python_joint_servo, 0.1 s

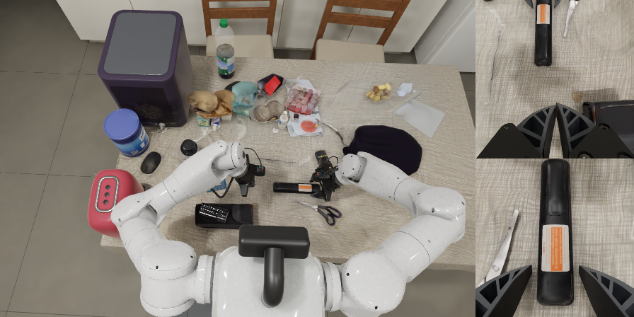R joints -14 -35 -33 -81 35 2 39, 377 -227 20, -1 42 -91, 100 0 -1, 55. L joints 52 -55 -34 -106 17 55 -77, 347 22 132, 0 -35 -94, -100 0 0, 9. Camera -24 59 1234, 39 2 -92, 5 -100 0
right.servo_j([-0.242, -0.616, -0.567, -1.413, 0.618, 0.043, 0.684])
right.gripper.move(0.055)
left.servo_j([0.901, -0.965, -0.601, -1.854, 0.303, 0.952, -1.338])
left.gripper.move(0.009)

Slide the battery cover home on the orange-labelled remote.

right.servo_j([-0.192, -0.562, -0.571, -1.472, 0.606, 0.063, 0.715])
right.gripper.move(0.057)
left.gripper.move(0.008)
